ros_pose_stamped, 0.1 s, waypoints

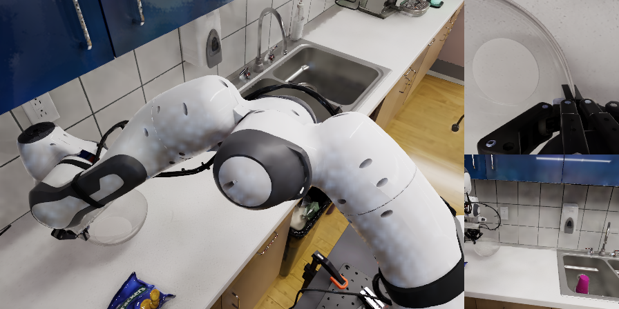R 707 224 120, -1 7 -100, -20 98 7, 3. Camera 130 334 881, 44 -54 -72, -78 -63 0
pose: {position: {x: 0.7067, y: 0.2245, z: 0.1197}, orientation: {x: 0.100, y: -0.994, z: -0.033, w: 0.000}}
gripper: {position: 0.0035}

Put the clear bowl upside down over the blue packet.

pose: {position: {x: 0.7016, y: 0.2266, z: 0.1323}, orientation: {x: 0.113, y: -0.993, z: -0.042, w: 0.005}}
gripper: {position: 0.0005}
